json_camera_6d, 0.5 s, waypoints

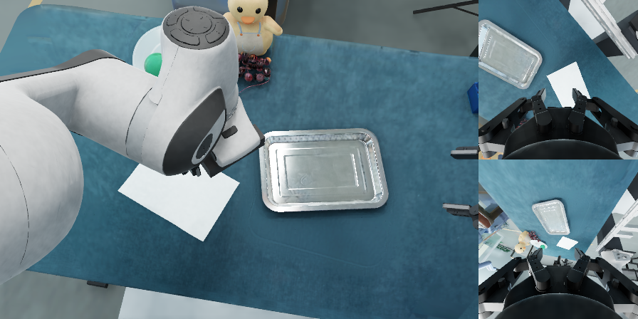R 314 31 625, -64 0 77, -24 95 -20, 70. L -46 -1 745, -1 42 91, -83 51 -24, 59. Camera 852, 0 -42 -91
{"right": {"position": [0.314, 0.031, 0.625], "rotation": [0.730, 0.316, 0.606, -0.244, 0.949, -0.201], "gripper": 0.070}, "left": {"position": [-0.046, -0.001, 0.745], "rotation": [0.563, 0.752, -0.343, -0.827, 0.509, -0.240], "gripper": 0.059}}

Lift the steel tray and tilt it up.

{"right": {"position": [0.318, 0.011, 0.649], "rotation": [0.501, 0.282, 0.818, -0.339, 0.934, -0.114], "gripper": 0.065}, "left": {"position": [0.021, -0.005, 0.812], "rotation": [0.248, 0.879, -0.408, -0.969, 0.229, -0.094], "gripper": 0.049}}
